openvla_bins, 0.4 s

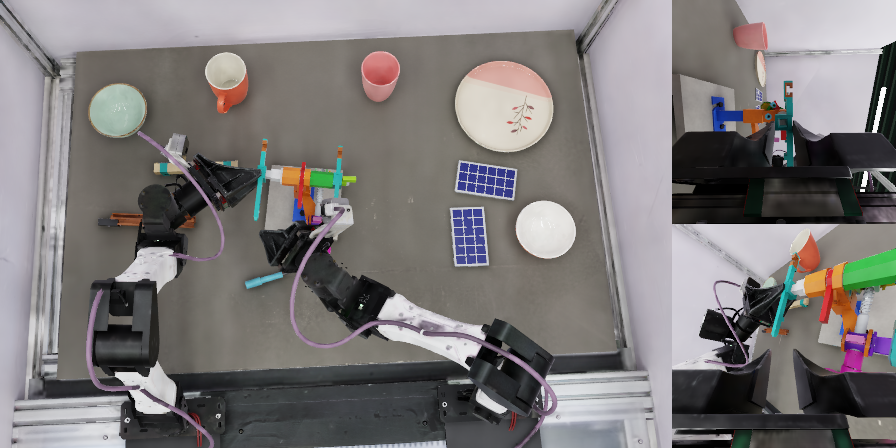R -109 16 1283, -52 -69 50, 69 0 72, 33. L -152 -90 1328, 77 -60 20, 4 -27 -96, 27. Camera 1441, 0 -26 -97

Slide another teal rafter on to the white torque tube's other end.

128 128 128 128 128 128 98 137 130 127 127 128 130 0
